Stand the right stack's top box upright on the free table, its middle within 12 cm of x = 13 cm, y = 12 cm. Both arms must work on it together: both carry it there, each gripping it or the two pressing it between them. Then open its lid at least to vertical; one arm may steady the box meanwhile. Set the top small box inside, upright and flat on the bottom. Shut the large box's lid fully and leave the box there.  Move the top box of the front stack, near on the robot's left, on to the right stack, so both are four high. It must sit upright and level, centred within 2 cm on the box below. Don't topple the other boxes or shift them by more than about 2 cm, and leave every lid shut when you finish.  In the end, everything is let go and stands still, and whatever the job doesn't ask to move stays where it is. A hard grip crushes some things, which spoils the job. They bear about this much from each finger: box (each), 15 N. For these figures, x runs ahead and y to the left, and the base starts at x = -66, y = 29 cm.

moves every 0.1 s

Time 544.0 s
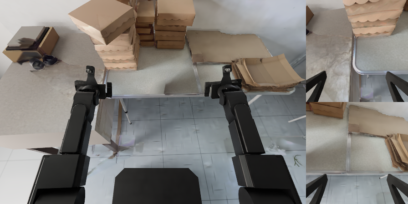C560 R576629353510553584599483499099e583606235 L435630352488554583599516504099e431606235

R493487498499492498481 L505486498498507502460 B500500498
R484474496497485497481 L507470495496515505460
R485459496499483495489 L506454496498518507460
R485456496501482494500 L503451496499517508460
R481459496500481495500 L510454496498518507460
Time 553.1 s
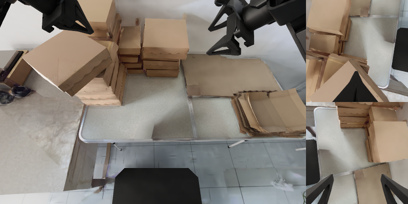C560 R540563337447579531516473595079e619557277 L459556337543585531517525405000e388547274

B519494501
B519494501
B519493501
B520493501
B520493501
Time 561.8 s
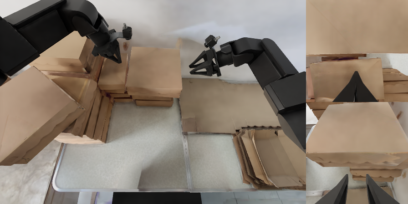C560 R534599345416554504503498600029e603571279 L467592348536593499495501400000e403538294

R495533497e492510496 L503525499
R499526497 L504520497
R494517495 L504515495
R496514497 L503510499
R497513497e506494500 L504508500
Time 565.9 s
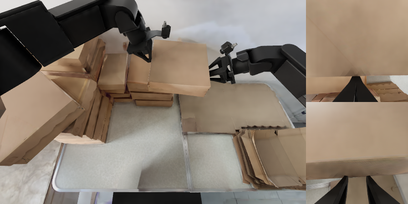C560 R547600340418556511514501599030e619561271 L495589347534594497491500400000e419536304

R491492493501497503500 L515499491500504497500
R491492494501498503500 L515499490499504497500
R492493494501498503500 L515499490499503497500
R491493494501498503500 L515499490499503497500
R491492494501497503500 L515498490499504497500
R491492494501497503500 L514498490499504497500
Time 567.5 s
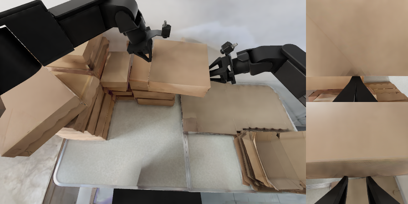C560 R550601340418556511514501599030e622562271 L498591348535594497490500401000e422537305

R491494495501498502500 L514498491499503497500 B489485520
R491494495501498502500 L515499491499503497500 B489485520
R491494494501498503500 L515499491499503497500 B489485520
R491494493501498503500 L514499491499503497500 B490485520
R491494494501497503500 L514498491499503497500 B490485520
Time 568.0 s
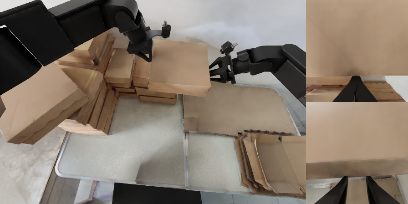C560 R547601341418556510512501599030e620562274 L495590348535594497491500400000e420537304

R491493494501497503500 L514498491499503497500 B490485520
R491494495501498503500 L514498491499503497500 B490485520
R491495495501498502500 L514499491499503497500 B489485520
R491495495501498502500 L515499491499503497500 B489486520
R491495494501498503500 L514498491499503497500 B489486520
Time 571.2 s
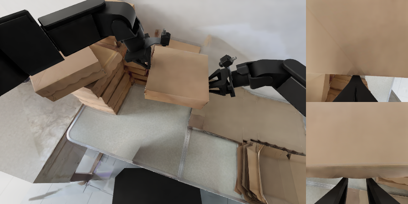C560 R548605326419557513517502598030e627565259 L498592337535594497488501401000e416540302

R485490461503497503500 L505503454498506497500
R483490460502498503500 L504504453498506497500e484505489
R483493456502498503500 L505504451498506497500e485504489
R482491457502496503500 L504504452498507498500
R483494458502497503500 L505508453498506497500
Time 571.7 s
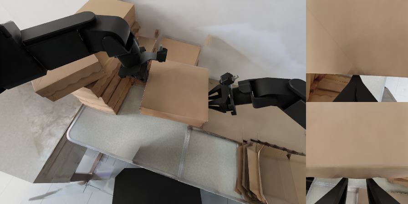C560 R545606311419557515519502598030e631566247 L495593323535594497486502401000e407541297

R483498458502498503500 L503513452498505497500
R483496461502497504500 L503513452497506497500
R482503462501497504500 L504517454497506497500
R484508465501498503500 L504521458498505497500
R483506467501497504500 L503522459496505497500
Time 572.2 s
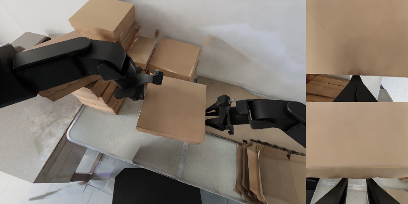C560 R542614297420558516520501598030e632568237 L492601309535594496484502401000e402547291

R482511470500497504500 L502527462495504497500
R482516476501498504500 L503531469497503497500
R480515478500498505500 L501530472496503498500
R481519481498498505500 L503532473495503497500
R483523487499499504500 L504534480496502496500
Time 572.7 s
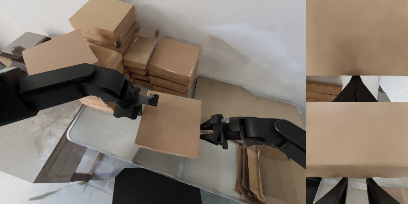C560 R541626290420558516520500598030e630573232 L490615302536593495481502402000e400554285

R483522489499499504500e484520494 L503534481495501497500
R482523488498499505500 L503535481495501498500
R483526489498499504500 L504536482496502498500
R484524491499499504500 L506534482496502497500
R486526490498499503500 L508534482495501497500
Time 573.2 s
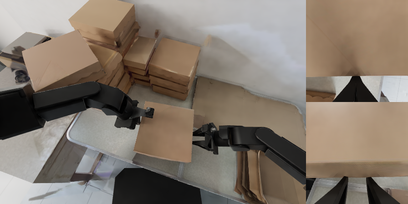C560 R538640288420558515519501598030e624580231 L488631300537593493481500402000e401561282

R487529490498499503500 L509536483496501497500
R486527490498499503500 L509533484496502498500
R487529491498500503500 L509534484496501498500
R488530493499499503500 L510535488497501497500
R488529493498499502500 L510534486496501498500
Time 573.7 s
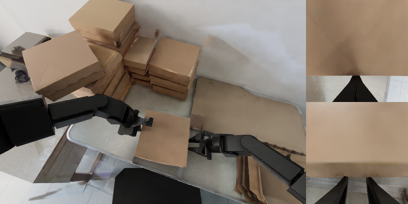C560 R538657285420558514520503598030e618586232 L487648298537592491481498402000e405568280

R489526497 L509532488497501498500
R489524500500499503500 L510530490498500498500e514520494
R489520500 L509526489497500498500e513519493
R490515499 L510521487497500497500
R489504500 L511508494499500497500
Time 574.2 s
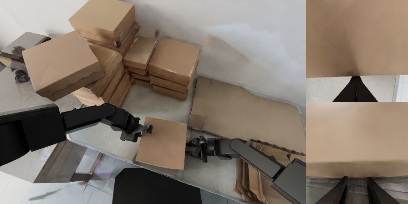C560 R537669284420558513519504598030e614589235 L486660296536593490480497402000e409573279

R490498501 L511501495
R493496501 L509498494498500497500
R496496500 L507498494498500497500
R500496499 L503498495498500497500
R504496498 L500498497
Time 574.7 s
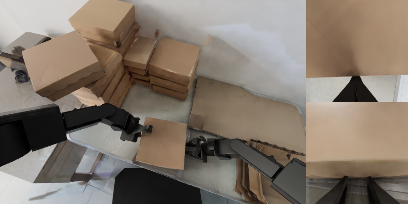C560 R537669284419557513519505598030e613589236 L486661296537592489479496402000e410573279

R509494498 L495497498
R512494496 L493496500
R512494496 L493496499
R512493496 L492495500
R510492496 L493494501
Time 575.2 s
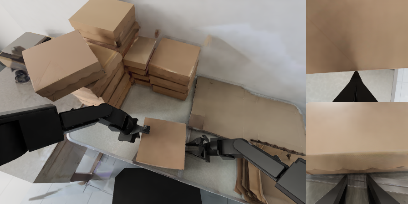C560 R540667284418556514519503598030e615588235 L484660295538592487479495402000e408573278

R509491496 L495493502
R509491496 L496492502
R509492496 L495492503
R508493495 L495492503
R506495494 L498493504
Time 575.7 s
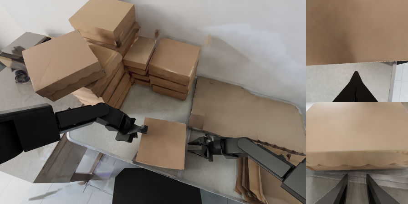C560 R542665284418556514518503598030e618586235 L482659295537592487478495403000e407571278

R504496494 L500494503
R503497495 L500494503
R503497495 L500495502
R503498496 L500495502
R502499498 L500496501
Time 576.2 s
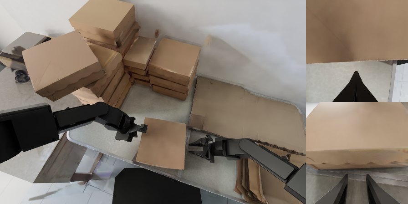C560 R543664283418556513518503598030e619585234 L482658295538591487479495402000e406571278

L500498500
hold
hold
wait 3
R502490499501500500540 L497499499502498498500
R504480499501501500540 L494498497504496497500
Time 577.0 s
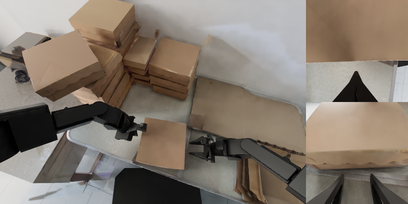C560 R544662283418556514519503598053e620584232 L482657297541591491481499402000e404571277

R508470496506503499537 L493500494504495497500
R509465495511505499517 L497504486502496496500
R505468490510503500507 L502504487501497496500
R504468490511504499500 L501503490502497496500
R506465495515507498500 L500503492504496495500
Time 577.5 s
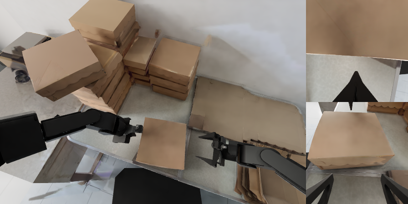C560 R549647282423554532529486595079e628576221 L481656296548588501489507401000e399571271

R504472491511504499500 L499504489502497497500
R500475492511503498500 L499505487502497497500
R500471501516505496500 L501503491504495495500
R495467503517505496500 L499504487503494494500
R490472505516505495500 L497506485503495495500
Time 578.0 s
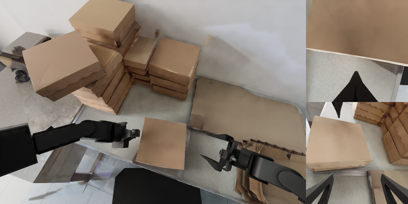C560 R551634282431550553536460585079e631571210 L480657293555583512499515401000e396572264

R482475515518505494500 L498505487504495495500
R476478519518504494500 L499503488504495495500
R467482522516503495500 L499504487503495495500
R467485526516503494500 L499504488503495495500
R475489520511502497500 L499504490501497497500
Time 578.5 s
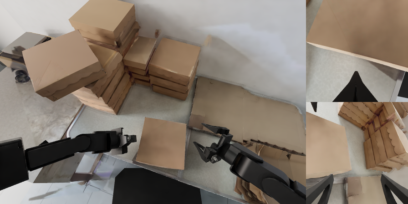C560 R543626291443543570532433567079e624579208 L480658291560576524510522403000e393574257

R475489520511502497500 L499504490502497497500
R474490523513502493500 L500503492504495496500
R474490521510502498500 L499505488501497497500
R474491521511502497500 L499505486501497497500
R476494524513503492500 L498503492504495496500
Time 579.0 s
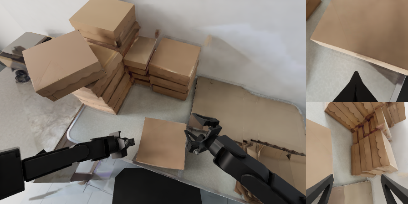C560 R535621300450534580526418551079e616588212 L479658290563570534519528406000e392576252

R476495521509502497500 L499505489501497497500
R476496521510502496500 L499506487500498497500
R477498523513503491500 L499504492503496496500
R477499520509502495500 L497506491502496498500
R474496521509501496500 L497508487501496498500
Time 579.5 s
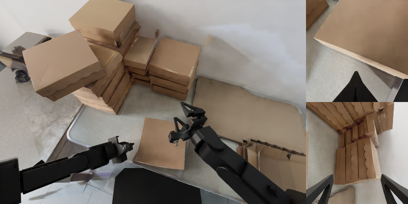C560 R525617310456522587518407533079e605596219 L479657287565564541527531409000e392578247

R476497524512503492500 L498506491503495497500
R478499522509502495500 L498507491502497498500
R474497521509501495500 L498509489501497498500
R475497524512503491500 L497508492503495497500
R476498522509502494500 L497509490501496498500
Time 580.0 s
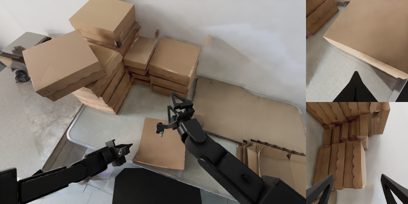C560 R517613320463509592507401513079e596601227 L478657286565557550536535414000e392579242

R474498523507501497500 L499510488500497498500
R476501527507501495500 L501507493502497497500
R472501534507501495500 L501508492502496497500
R477498523505500497500 L501509491
R480502523502500497500 L501509490500498499500
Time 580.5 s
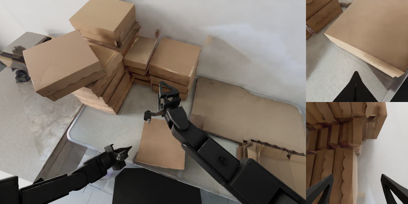C560 R509611332465501594502400502079e585604240 L477658285565551556542537417000e393581238

R479504527501500497500 L500507493502497498500
R474501534502500498500 L501508491502496497500
R478497527 L502509490500498498500
R482503520 L501508491500498499500
R484506517 L500506494501498499500
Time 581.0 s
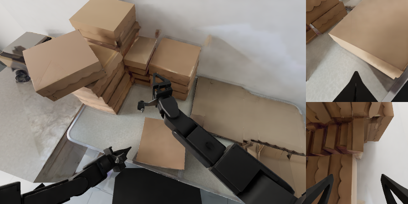C560 R503612343466501594500400501079e578604248 L476658284565546561548538421000e394583235

R483503518 L502507492500498499500
R484499517 L502508491
R486500513 L502507493500499499500
R488502511 L501506494
R488501509 L502507493499499499500
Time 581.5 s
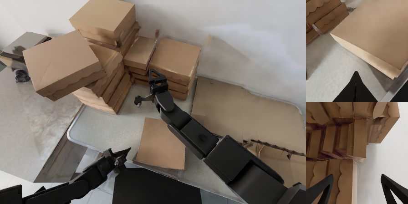C560 R500612349466501594499400500079e574603253 L476658283564543563550539422000e394584234

R488500509 L502507493
R488499509 L502507494499499500500
R489500510 L501507494
R490499508 L501505495500499499500
R491500505 L500503497e502503494
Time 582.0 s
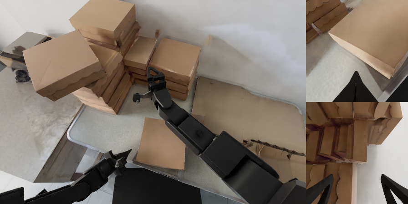C560 R498612352466500594499400500079e572602256 L477660282564543564551538423000e395585233

R492500502 L500502499
R492500502
R492499502
R492499502
R494499502
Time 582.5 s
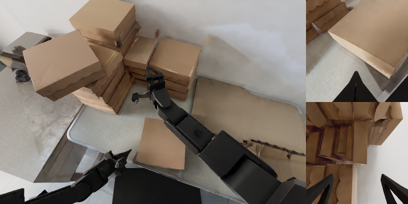C560 R497612352466500594499400500079e572602256 L477660281564543564551538423000e396585232

R496500501
hold
hold
hold
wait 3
R495499510500502500500
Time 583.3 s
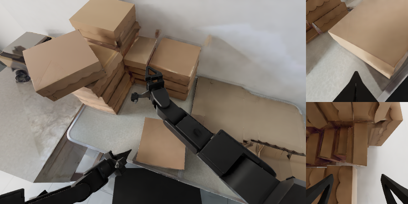C560 R496612353466501594499400500079e570602257 L477660281564542564552538423000e396585232

R490500521500504500500
R491499517501503500500
R494501516500503499500
R499506516499503499500
R497505518
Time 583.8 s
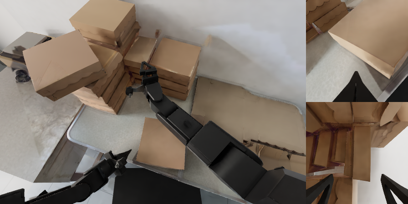C560 R491613360469500595500400500079e564600264 L477660281564542564552538423000e396585232

R498499512
R501501510
R502503510e500494512
R502503511e500492514
R500499510
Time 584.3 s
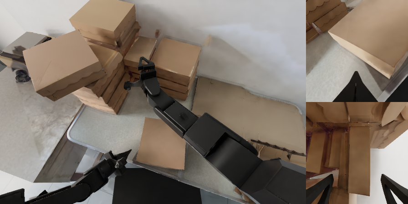C560 R490611366470499595501400500079e561597269 L477660281564542564552538423000e396585232

R502504508
R501506507
R499503507
R499499505
R501500503
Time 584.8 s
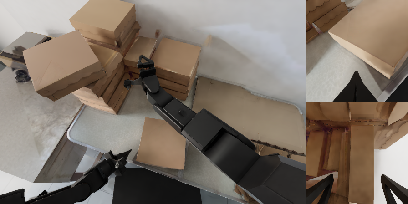C560 R489612369470500595499400500079e560596272 L477660281564542564552538423000e396585232

R502502501e503498504
R502502501e503498503
R502500500
R505501501
R504501500
R502501499
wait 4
R502501500
R502501500
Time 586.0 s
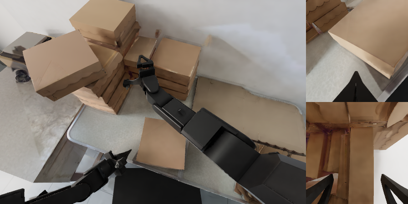C560 R488612369470500595500400500079e560595273 L477660281564542564552538423000e396585232

R501500500500500499495
R501500501500500500495
R500499500500500500495
R500500500500501500495
R499499500500500501495
